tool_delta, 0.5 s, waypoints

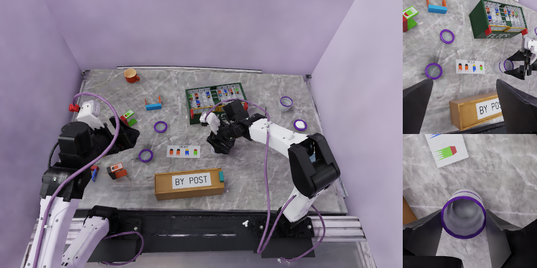R 90 889 476, -54 82 19, 32 -1 95, 57. L -222 679 392, 27 42 87, 88 -46 -5, 87. Camera 965, 2 86 51, 100 -2 0

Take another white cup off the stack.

R518500472500500500459 L500500500
